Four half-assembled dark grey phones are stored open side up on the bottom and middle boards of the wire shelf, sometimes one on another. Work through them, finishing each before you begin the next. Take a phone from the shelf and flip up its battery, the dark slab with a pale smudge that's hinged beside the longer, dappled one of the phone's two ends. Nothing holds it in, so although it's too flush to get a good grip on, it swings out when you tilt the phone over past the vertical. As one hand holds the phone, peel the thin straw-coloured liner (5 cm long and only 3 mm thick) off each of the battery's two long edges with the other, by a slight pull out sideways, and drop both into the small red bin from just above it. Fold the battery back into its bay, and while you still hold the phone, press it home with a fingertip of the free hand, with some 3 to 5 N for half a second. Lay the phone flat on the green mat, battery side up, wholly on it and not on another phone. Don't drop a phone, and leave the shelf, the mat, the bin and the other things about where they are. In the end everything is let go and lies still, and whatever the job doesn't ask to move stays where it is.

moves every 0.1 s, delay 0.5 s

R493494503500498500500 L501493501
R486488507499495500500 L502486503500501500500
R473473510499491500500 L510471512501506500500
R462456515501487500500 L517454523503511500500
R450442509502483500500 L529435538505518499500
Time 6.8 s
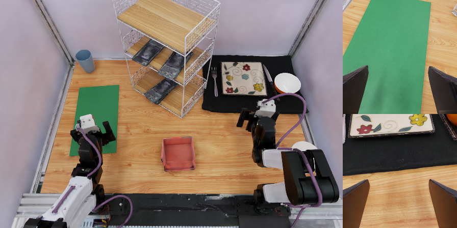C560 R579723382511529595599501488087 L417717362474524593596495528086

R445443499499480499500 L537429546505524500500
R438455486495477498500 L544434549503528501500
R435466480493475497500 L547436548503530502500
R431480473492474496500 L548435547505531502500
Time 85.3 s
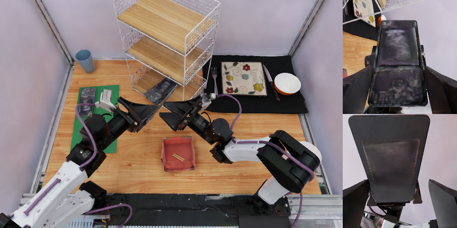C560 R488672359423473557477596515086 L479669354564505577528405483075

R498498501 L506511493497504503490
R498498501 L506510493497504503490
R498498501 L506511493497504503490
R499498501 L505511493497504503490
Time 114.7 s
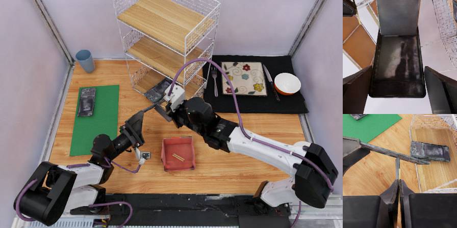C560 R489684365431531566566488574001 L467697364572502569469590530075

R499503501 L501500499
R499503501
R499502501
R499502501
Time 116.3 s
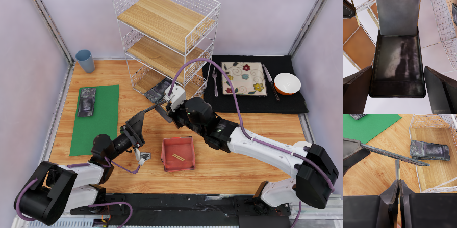C560 R490684364432533566566488574001 L467697363573502568469590530075

R500577461481490486499
R496570467483492488499
R498556474487494491499
R498545478490495494499
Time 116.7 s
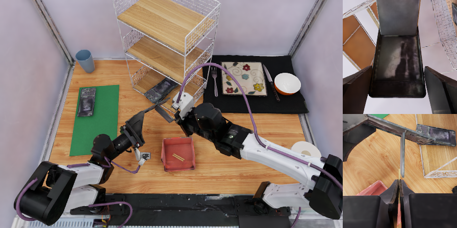C560 R498689355431542559562491578001 L467697363573502568469590530075

R499531483493496497499 L500494499502500498490
R499521487495496498499 L499487499503500495490
R500514490496497499499 L498478498504501490490
R501511491497497499499 L498470497505501486490
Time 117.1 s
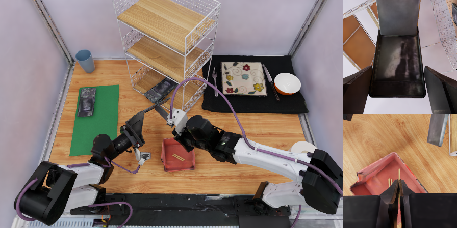C560 R498709346434560546554496584001 L467697363573502568469590530075

R502510491497498499499 L498472497501502483490
R502510492498498499499 L498477497496503481490
R503510492498498499499 L499487498489504480490
R503510492498498499499 L499496499484504479490
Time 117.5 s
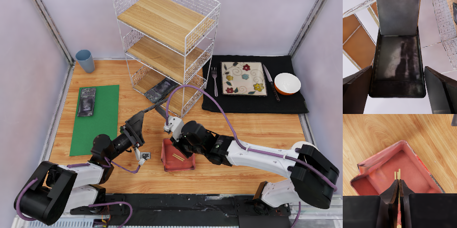C560 R497717342436565541553498585001 L467696363573501568471591530075

R503510493498498499499 L500502500477505476490
R502505495 L500506501472506473490
R500501498 L502513500465506470490
L503518500461507468490
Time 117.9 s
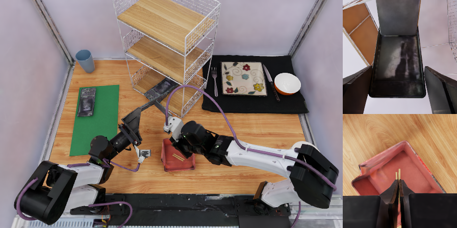C560 R497717342436565541552499585001 L466690363573491567485594530075

L503517499465506472490
L504516498471504478490
L502511499481503486490
L502508499488501492490
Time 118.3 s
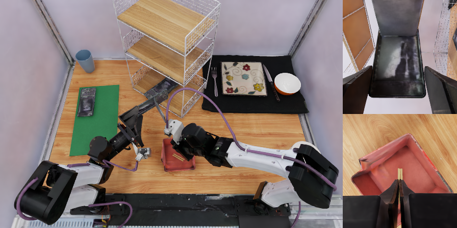C560 R498720340436566538551500586001 L467691363574488567507599510075

L501506499493501496490
L501505499496500498490
L501504499497500499490
L500504500
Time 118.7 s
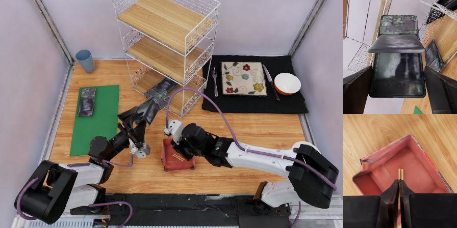C560 R497720340435566538551500586001 L467695363574489566532593480075

L500503500
L500503500
L500502500
L499502500
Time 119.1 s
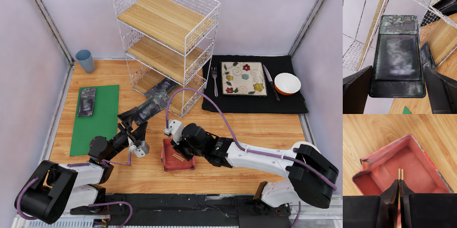C560 R497720340435566538551500586001 L467696363574489567537589474075

L499502500
L499502500
hold
hold
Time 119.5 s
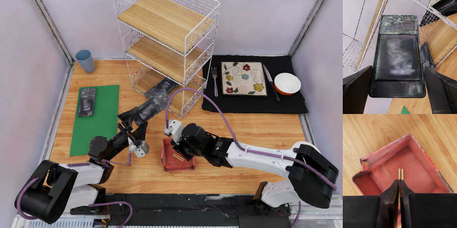C560 R497720340435566538551500586001 L467696363574489567538589473075

hold
R500499500500500500522 L501504498492501494490
R500499500500500500522 L503507497484502487490
R500500500500500500519 L506513494468505475490
L509517491456506465490
